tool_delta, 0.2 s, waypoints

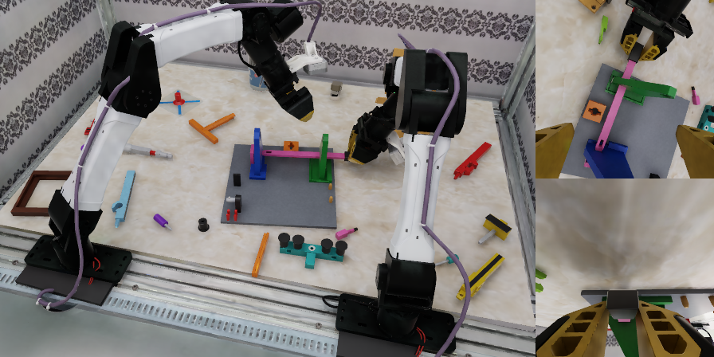R 194 715 804, -50 87 2, -7 -1 -100, 22. L 63 591 818, 50 86 -6, 28 -22 -93, 92. Camera 755, 0 70 71, 100 1 0

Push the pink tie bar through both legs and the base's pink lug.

R495499502501500499478 L500500500500500500501
